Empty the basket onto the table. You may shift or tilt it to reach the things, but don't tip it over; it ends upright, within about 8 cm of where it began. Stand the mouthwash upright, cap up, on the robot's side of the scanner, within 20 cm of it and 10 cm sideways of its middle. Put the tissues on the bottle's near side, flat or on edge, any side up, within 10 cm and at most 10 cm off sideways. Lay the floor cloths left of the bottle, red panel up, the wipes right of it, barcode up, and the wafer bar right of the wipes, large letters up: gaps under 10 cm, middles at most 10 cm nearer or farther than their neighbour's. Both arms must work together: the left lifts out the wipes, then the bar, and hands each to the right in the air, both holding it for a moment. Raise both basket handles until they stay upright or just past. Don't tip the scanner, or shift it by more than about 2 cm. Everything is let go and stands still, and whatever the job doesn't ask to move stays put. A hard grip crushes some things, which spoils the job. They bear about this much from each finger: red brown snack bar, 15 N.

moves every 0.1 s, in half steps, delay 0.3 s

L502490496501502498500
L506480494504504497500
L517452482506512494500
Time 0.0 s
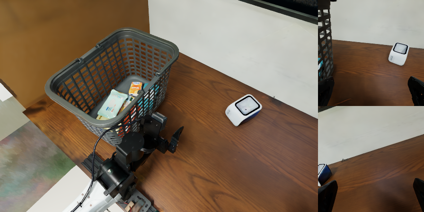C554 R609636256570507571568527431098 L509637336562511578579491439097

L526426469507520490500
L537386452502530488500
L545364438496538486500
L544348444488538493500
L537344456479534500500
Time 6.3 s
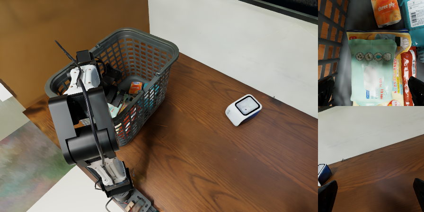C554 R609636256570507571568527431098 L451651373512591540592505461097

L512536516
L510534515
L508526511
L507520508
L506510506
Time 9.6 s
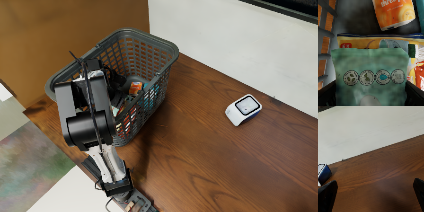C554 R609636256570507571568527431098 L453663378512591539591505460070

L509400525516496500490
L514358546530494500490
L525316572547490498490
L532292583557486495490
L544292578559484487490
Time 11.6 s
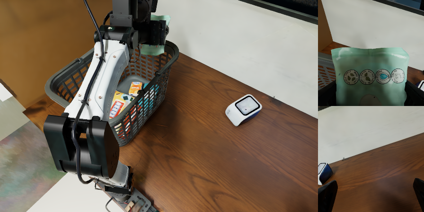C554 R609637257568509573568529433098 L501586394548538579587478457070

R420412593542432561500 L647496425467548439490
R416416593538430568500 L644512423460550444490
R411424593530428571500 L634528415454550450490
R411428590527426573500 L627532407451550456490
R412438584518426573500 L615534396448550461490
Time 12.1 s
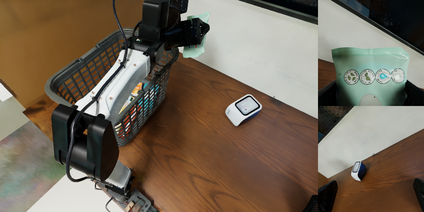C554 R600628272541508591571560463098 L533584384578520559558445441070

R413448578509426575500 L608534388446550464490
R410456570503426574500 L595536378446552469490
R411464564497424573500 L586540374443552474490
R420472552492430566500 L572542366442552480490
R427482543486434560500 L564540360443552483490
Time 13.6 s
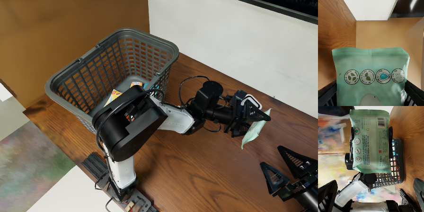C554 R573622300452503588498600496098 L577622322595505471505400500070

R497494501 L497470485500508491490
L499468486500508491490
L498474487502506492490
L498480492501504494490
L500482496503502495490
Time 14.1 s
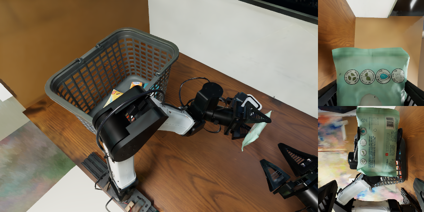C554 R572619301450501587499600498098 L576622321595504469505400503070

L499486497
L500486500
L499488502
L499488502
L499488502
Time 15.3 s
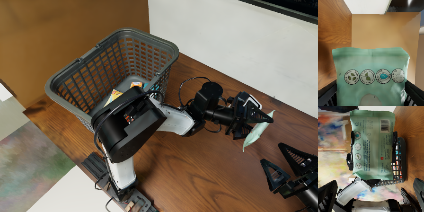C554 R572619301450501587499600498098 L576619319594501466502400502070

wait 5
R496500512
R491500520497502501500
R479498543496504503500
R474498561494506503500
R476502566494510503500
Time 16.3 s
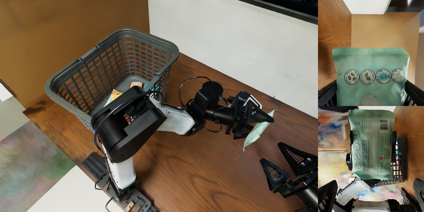C554 R572619301449501586499600498098 L576619319594501466502400502070

R483506566494512503500
R491506550496512503500
R498508538496512503500
R505506521497510501500
R507502513500508500500
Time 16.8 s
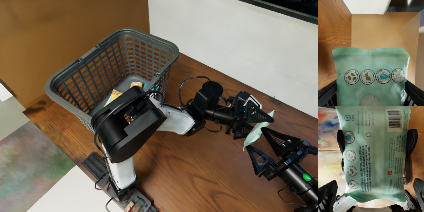C554 R564618312448502585498600496098 L576619319594501466502400502070

R508500506
R504502505
R503502504
R503502504
R504502502
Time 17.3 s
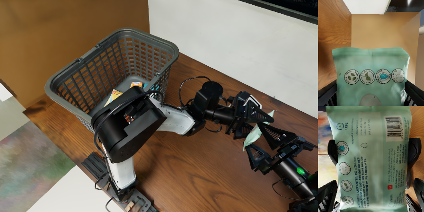C554 R564619315450503587497600495098 L576619319594501466502400502070

hold
R502502501497500501467
R500502500497500501467
R500502500500500500483
R500502500500500500491
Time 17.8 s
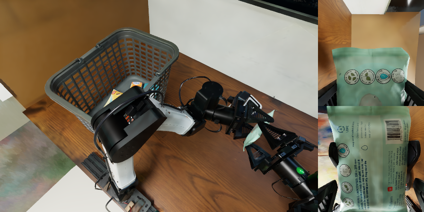C554 R564619316452503587497600495090 L576619319594501466502400502070

R500502500498500499491
R500502500500500500491
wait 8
L501502498500500500514
L500500500500500500514
L500502500500500500510
hold
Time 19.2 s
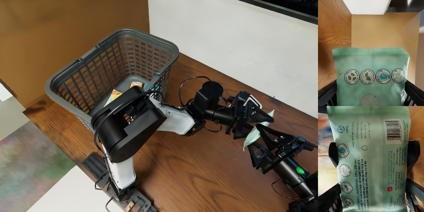C554 R564619316452503587497600495074 L576619319594501466502400502071

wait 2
L489502503
L480502507
R506500494498502499490 L459496521502498501500
R512502491496502498490 L437492537504496500500
R530516503488510493490 L423478559516486500500
R547528514481518490490 L422464574527478496500
R567538540472526476490 L432442593543468496500
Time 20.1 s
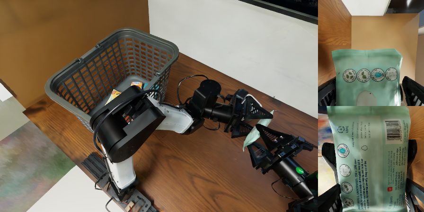C554 R564620316452503587497600494074 L574618322595501468502400502082

R580538566468532462490 L445434607551462498500
R575558576458528448490 L450418618563454505500
R565578573452524438490 L445410627570448508500
R548580558449512430490 L430412626576444516500
R541578542449502425490 L418418626575442525500
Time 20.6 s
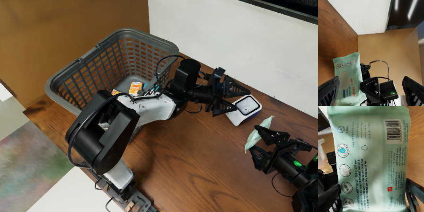C554 R572632321463532587500594466074 L561611341599508488507401488082

R538570523448492424490 L400432619570444535500
R538566509446486423490 L386436611569444541500
R537564495445478425490 L368444597562448549500
R534564487444472427490 L360452584557450555500
R534572484447468433490 L351464570547454560500
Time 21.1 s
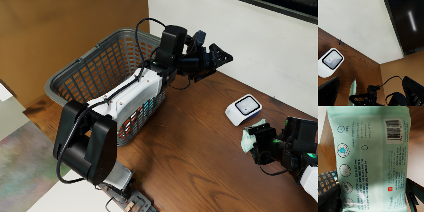C554 R577652327486577562530563428074 L546598366593523528533414460082

R532578483451466440490 L343476559538458564500
R530584487462472452490 L340494548526462566500
R526584489472478464490 L339506538519464567500
R522568493483486477490 L344530528508470566500
R517554498491492486490 L347552522498472563500
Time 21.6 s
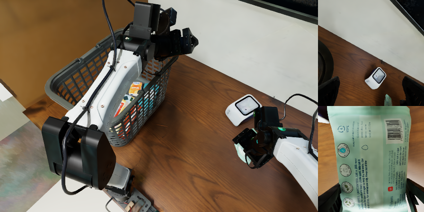C554 R579668322511596527561515422074 L517593380566544560573445460082

R512538495494496490490 L359576513485478558500
R507534488492498494490 L371594508475484555500
R505530482491498495490 L387616499465492549500
R502526483490498497490 L401628490458498544500
R502524483492498498490 L420640471453506536500
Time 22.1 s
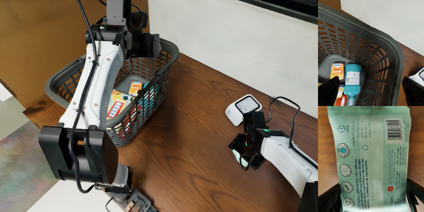C554 R582678323520595522567503426074 L487601383532566568595477478082

R504522484492500498490 L435656456447510531500
R502522483492500498490 L451666435439518524500
R502522483492500498490 L460666422436522518500
R503518486492500498490 L472646417441522513500
R500512491 L479628416445522509500
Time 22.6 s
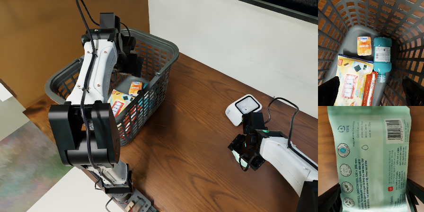C554 R582679323521595522568502426074 L472622380514586550598495482083

R501510494 L486594429459518505500
R501508494 L488572441467514503500
R501508494 L493548458477508501500
R501508494 L494536469484502500500
R502506496 L495528475487500500500
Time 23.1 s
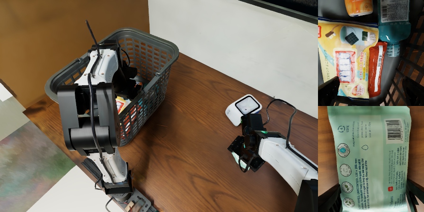C554 R582680322522595520568500426074 L467647367510598515595495469083

R502506496 L495526475487498500500
R502506496 L497526476487498500500
R502506496 L496526478488498498500
R502506496 L497522480489498499500
R501506498 L498512487494498499500
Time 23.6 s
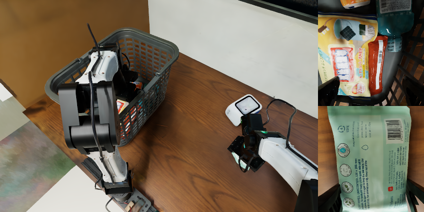C554 R582680322522595520568500426074 L466649365510599511594494466083

R501506498 L501504494
R499506497
R499506497
R501506498
R501506498
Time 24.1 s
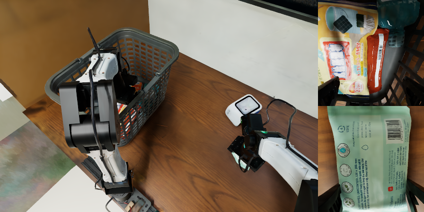C554 R582680322522595520568500426074 L466652362510599506594493467083

R501506498498500499520 L501506498500500500462
R499506497500500500520 L505512496500500500462
R497498496499500502513 L509526491500502500481
R493492492 L514534491
R489470492 L516538491503506499500
R485446490 L519536490504506500500
R482414491 L519524494504506500500
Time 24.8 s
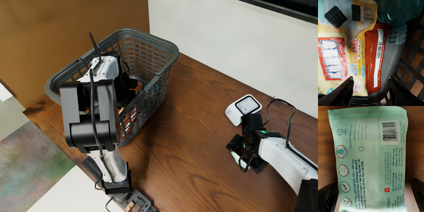C554 R583680322523595520567499426092 L466656360510599504594491467045

R479384500508498502500 L518514496504506500500
R482374517517498502500 L513500505507504499500
R484366539529498502500 L510494507507504499500
R489378546533500502500 L509490509507502499500
R489396542531500501500 L509490509507502499500
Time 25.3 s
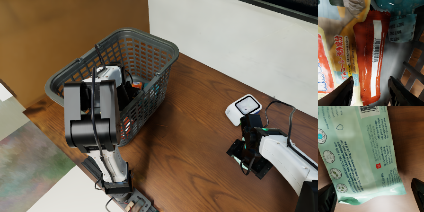C554 R581678314522597506568489427092 L468664357510599502593491466045

R489412537529500502500 L509490509507502499500
R490416536527500501500 L509490509507502499500
R491416534527500501500 L509490509507502499500
R491416534527500501500 L506490506
R493422530526500503500 L504492505
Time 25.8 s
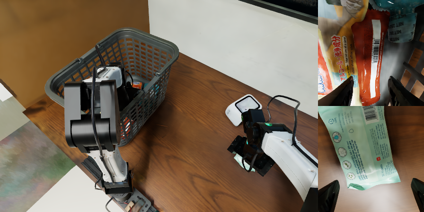C554 R581673315522597508568490427092 L468664357510599502593491465045

R495440522520502501500 L502496501
R495466509511502501500
R496492503
R496504498
R498504499
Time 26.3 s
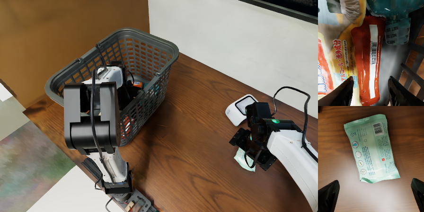C554 R580663319523596518568498427092 L469663358510599505593492464045

R499504497
R499504497
R499504497
R499504497
R499504497
R501504498
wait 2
R501504498 L500504500
R501504498 L500508500499496502500
R501504498 L499518497499492502500
L499524497499490502500
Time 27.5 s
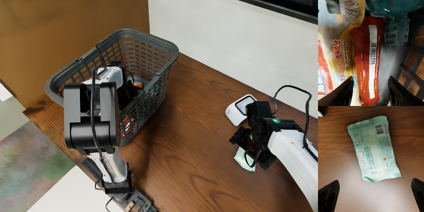C554 R580662319522596519568499426092 L469663358511599505593492464045

L501528494497492501500
L503528495497494501500
L504530493
L504532493
L504534493494498503500
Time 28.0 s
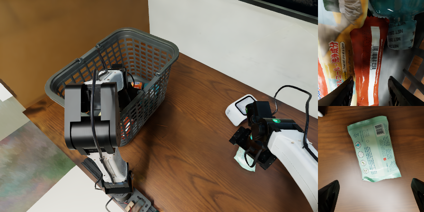C554 R580662319522596519568499426092 L469666358511599507594492468045

L504534493492500502500
L502534492492500502500
L500532491492500502500
L498528490492500502500
L498524490490500502500
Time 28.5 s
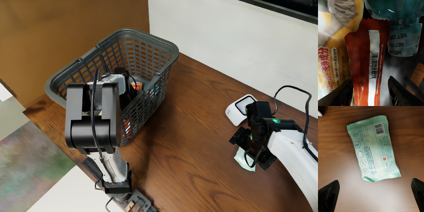C554 R580662319522596519568499426092 L471670358511599509595493468045

L498522490490500502500
L498522492490500502500
L498520492490500502500
L498520492492500502500
L497514494492500502500
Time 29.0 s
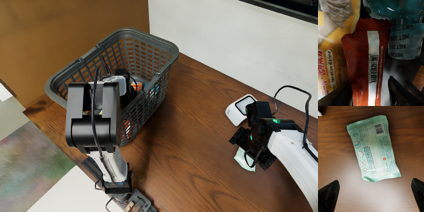C554 R580662319522596519568499426092 L471671358511599509595493468045

L496510495
L495506497
L496504500
L496502500
hold
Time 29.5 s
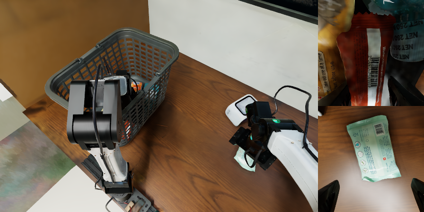C554 R580662319522596519568499426092 L471673358511599506594492468045

L496502500499498502486
L495502502500498500486
L497500501500500500493
hold
hold
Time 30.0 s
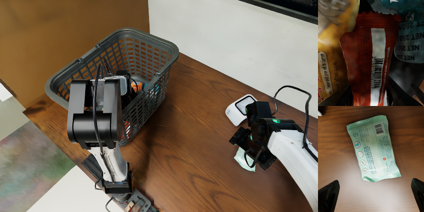C554 R580662319522596519568499426092 L470673358509599506595493468036

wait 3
L499496497
L497492494
L496474491
L494458486
L491430495
L494406503508500498500
L492408511513502498500
L494418520516502500500
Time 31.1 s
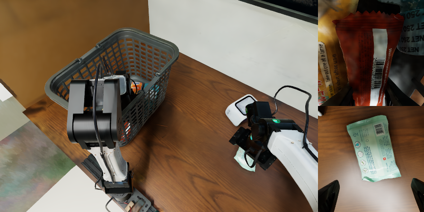C554 R580662319522596519568499426092 L470672355509600501595492469034

L498440521517502498500
L498452524519502499500
L499460520517502498500
L499462518517504498500
L499462520517504498500
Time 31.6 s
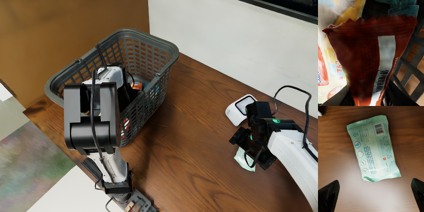C554 R580662319522596519568499426092 L468663354509600498595491470034

L500462521517504498500
L502468517514502499500
L502482510509502500500
L501494503
hold
hold
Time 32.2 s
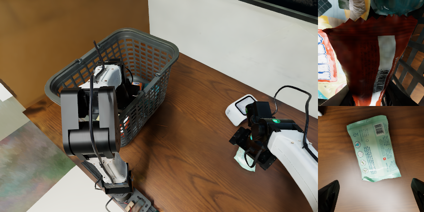C554 R580662319522596519568499426092 L468658356510599505595492469033

R500500500499500502464 L500486504503500499500
R500500500500500500464 L499474511504498500500
R498500499500500500482 L500444530516498500500
L499422545528496499500
L504394561540494497500
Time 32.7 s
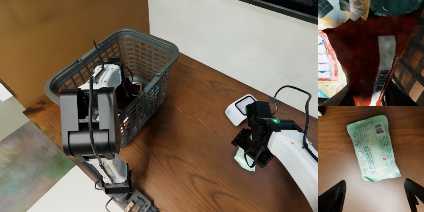C554 R580662319522596519568499426066 L468657356510599506595492468033

L508378570548494496500
L518370576554494493500
L530368575556496489500
L544366574556500485500
L556364569555504482500
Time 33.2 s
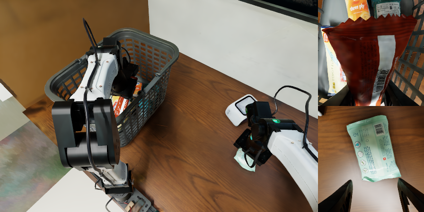C554 R580662319522596519568499427057 L468638368510595530595500468033

L566364558554508479500
L571362549555512477500
L578360537553516474500
L582360528551518473500
L594364514547524468500
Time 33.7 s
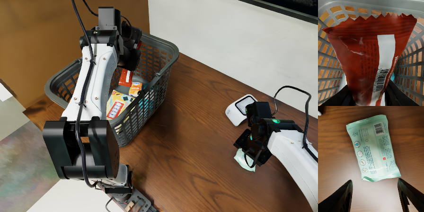C554 R580662319522596519568499427057 L476609384518572567594508466033

L602370505543528466500
R502498505506502506500 L613382488535534460500
R502498510510506510500 L623392478530538457500
R499492518524514522500 L637412460518546450500
R505482525535522532500 L646428449506552446500
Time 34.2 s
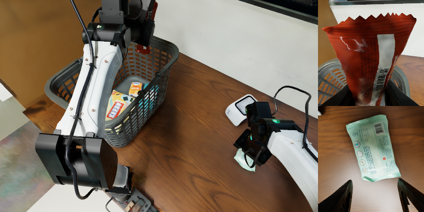C554 R580662319522596519568499427057 L493580390539537584589508455033

R511462526546528545500 L649454435491558445500
R511440531557530555500 L650480424478564447500
R506424526561528560500 L647512416462570452500
R501420519561522564500 L646536410452574458500
R496412507560516566500 L639554402443576467500
